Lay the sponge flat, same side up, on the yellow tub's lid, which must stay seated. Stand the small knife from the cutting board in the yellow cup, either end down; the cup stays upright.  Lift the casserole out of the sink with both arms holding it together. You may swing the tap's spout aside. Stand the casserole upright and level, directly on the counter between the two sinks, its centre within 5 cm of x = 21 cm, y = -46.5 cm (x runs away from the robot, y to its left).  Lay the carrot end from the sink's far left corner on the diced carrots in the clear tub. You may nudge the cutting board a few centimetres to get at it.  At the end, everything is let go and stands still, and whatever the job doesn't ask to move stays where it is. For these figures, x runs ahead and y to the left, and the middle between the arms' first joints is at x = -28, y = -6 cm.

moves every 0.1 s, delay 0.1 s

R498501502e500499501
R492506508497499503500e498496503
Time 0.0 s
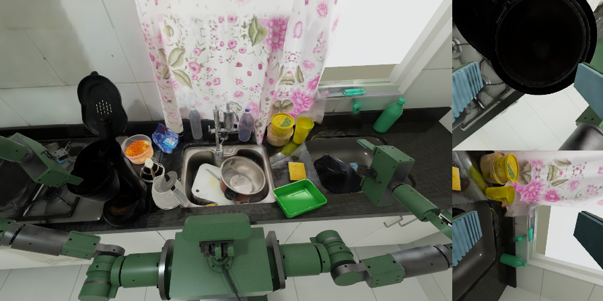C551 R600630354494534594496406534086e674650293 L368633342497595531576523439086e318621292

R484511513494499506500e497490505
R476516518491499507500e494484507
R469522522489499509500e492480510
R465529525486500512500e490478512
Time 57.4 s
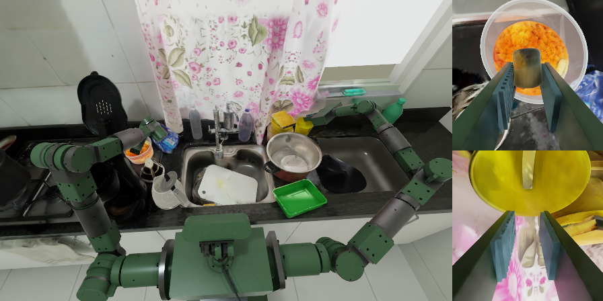C551 R601684456453569555424500435022e656642336 L381691419451582529524480595022e401594327

hold
L491517508498501497490e488506513
L473549521494502493490e466521538
L467558521493501492490e462526542
L482533508496500496490e480515522
L496508501
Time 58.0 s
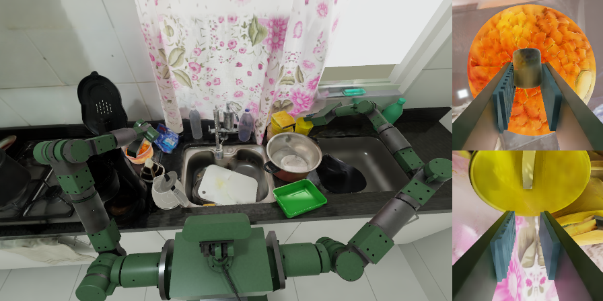C551 R601684456453569555424500435022e656642336 L372708425459588524524485596022e392600337

hold
hold
hold
L500500500500500500514
L500500500500500500514
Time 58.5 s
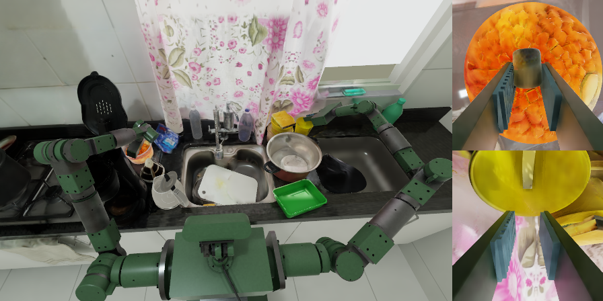C551 R601684456453569555424500435022e656642336 L371709425459588524524485596025e391601338

L500500500500500500509
hold
hold
hold
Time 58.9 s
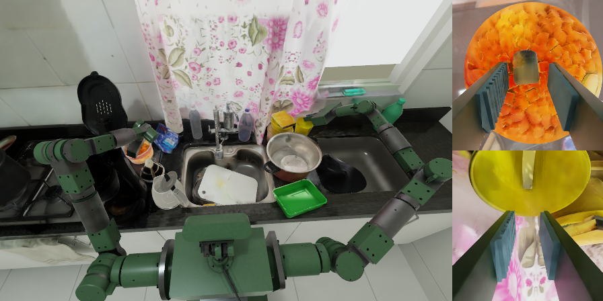C551 R601684456453569555424500435022e656642336 L371709425459588524524485596036e392600336

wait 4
L511482494502500502500e512491487
L529449481506499507500e534476463
L531442478507498508500e539476457
L515469489504499505500e520488477
L504493497
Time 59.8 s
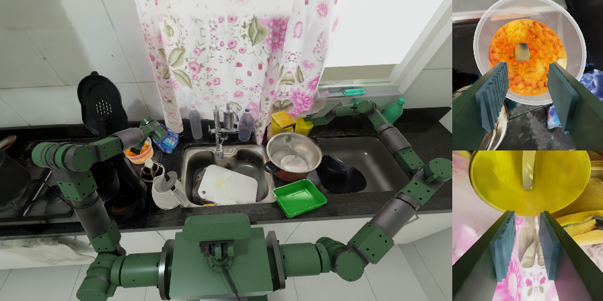C551 R601684456453569555424500435022e656642336 L381691420452582530524480595036e402594326

hold
hold
hold
hold
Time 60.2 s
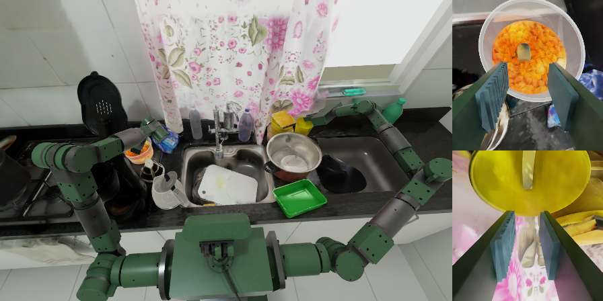C551 R601684456453569555424500435022e656642336 L382691420451582530524480595036e403593325

hold
hold
hold
hold
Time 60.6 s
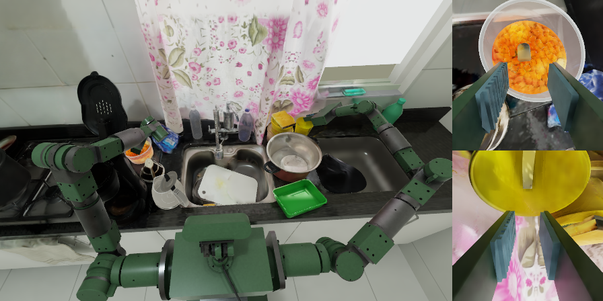C551 R601684456453569555424500435022e656642336 L382691420451582530524480595036e403593325

hold
hold
hold
hold
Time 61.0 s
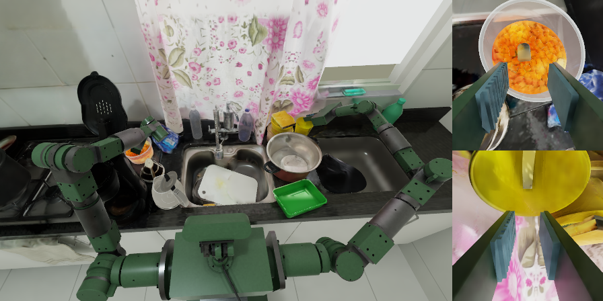C551 R601684456453569555424500435022e656642336 L382691420451582530524480595036e403593325

hold
hold
hold
hold
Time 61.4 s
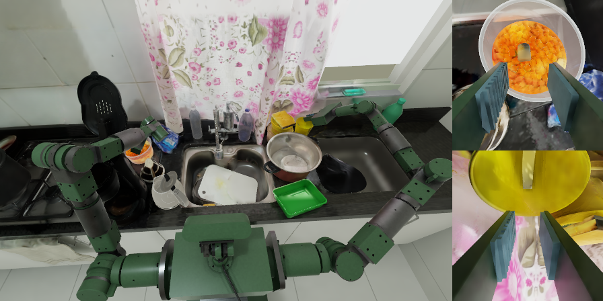C551 R601684456453569555424500435022e656642336 L382691420451582530524480595036e403593325

done
